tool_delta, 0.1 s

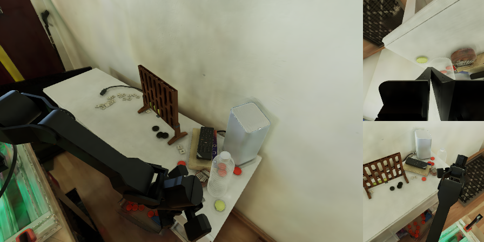R 58 528 218, 64 73 24, -33 -2 94, 0. Camera 586, 0 69 73, 100 0 0

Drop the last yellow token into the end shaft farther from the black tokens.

R496496512500500501500
